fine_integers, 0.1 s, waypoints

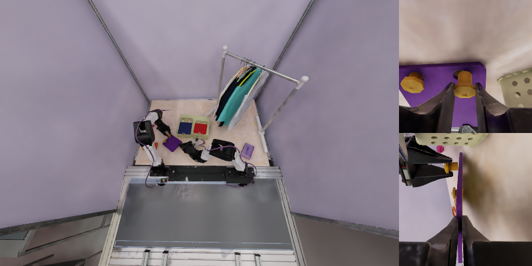R 213 177 54, 76 58 -30, -20 -24 -95, 6. L 314 294 36, -11 -16 -98, 73 -68 2, 24. Camera -164 -15 962, 47 3 -88, 1 -100 -3
21307,17677,5355,-17643,7957,-6712,569,31425,29361,3637,27818,12096,-2561,2441

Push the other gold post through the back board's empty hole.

21308,17679,5360,-17568,7944,-6677,0,31478,29507,3790,28151,12408,-1539,891
